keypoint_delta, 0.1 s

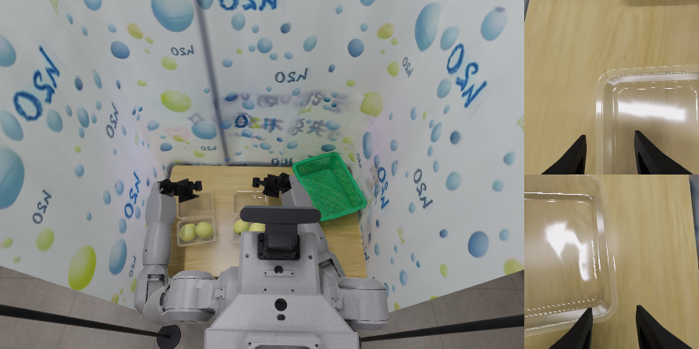R 5 1229 679, -47 84 28, 9 -27 96, 34. L -329 1241 665, 47 82 32, 16 28 -95, 37. Camera 1343, 0 85 53, 100 1 0

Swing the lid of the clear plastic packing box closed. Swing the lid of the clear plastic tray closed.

R491509506495498490492497499 L494505505501497503502501495
